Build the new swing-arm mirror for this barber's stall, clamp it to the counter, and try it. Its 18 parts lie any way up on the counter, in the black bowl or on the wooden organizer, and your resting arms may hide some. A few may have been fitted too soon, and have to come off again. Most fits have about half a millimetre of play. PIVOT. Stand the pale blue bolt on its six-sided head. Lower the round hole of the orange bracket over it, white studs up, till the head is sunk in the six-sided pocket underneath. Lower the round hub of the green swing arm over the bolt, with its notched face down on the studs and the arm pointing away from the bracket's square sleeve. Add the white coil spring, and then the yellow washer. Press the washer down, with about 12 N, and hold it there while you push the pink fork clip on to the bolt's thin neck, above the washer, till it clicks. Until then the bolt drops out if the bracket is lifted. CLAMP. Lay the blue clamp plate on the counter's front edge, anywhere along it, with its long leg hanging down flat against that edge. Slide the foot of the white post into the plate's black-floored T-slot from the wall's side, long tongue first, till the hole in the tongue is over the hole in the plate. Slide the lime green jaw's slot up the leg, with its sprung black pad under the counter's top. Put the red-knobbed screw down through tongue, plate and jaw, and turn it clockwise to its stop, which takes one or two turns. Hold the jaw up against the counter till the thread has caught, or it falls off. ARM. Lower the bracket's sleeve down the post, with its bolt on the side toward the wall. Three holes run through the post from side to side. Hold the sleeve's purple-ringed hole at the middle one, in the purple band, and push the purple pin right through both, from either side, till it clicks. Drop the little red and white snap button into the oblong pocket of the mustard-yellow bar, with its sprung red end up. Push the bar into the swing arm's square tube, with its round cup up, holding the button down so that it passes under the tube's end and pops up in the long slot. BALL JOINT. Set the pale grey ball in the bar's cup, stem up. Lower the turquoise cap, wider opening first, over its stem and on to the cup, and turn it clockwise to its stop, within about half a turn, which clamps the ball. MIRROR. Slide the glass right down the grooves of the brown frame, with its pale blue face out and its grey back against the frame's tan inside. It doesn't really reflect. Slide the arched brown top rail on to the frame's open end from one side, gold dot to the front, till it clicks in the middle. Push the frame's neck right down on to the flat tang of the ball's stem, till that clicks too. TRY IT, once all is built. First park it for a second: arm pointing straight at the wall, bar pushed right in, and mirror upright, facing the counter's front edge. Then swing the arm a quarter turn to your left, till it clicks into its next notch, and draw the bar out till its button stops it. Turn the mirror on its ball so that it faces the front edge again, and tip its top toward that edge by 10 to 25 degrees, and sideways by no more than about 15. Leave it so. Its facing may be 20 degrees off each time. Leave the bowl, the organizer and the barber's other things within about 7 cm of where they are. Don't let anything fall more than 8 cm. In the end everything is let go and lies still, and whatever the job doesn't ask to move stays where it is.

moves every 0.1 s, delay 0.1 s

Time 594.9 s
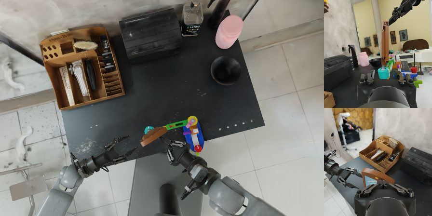C583 R500714252440561552558489581003e616638162 L472751248586504550549515414059e377716132

R503500499
R503501499
R503501499
R503501500
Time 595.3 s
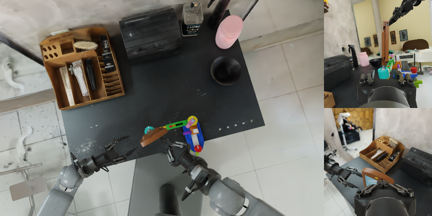C583 R500714252440561552558489581003e617638162 L472751248586504550549515414059e377716132

R502501500
R502501500
R503501499
R502500499
hold
R501501499
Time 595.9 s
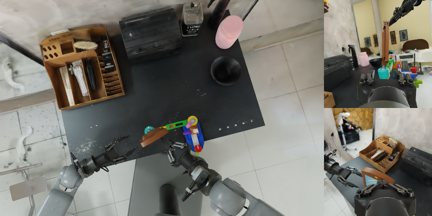C583 R500714252440561552559489580003e617638161 L472751248586504550549515414059e377716132

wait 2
R501500499
Re498497495
R501500499e498497495
R501501499
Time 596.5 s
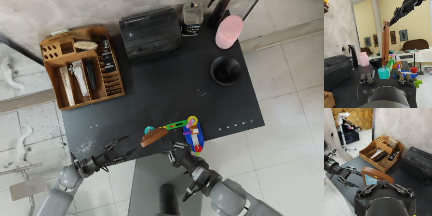C583 R501714251440561552559489580003e617638161 L472751248586504550549515414059e377716132

R500501498
R501501497
R501500498
hold
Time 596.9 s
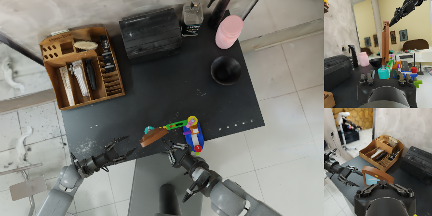C583 R501714250440561552559489580003e617637160 L472751248586504550549515414059e377716132

hold
hold
hold
hold
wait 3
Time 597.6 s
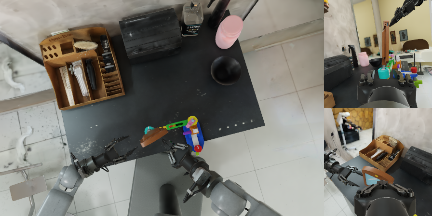C583 R501714251440561552559489580003e617637160 L472751248586504550549515414059e377716132

hold
hold
hold
hold
